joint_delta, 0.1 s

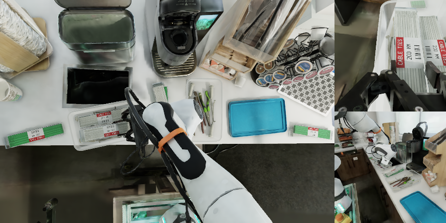R joints -28 12 41 -136 58 128 48, 431 263 71, -18 75 -64, 98 19 -5, 48. Camera 447 205 891, 6 -16 -98, -2 -99 16

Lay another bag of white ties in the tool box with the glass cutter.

R508529496510483516499460
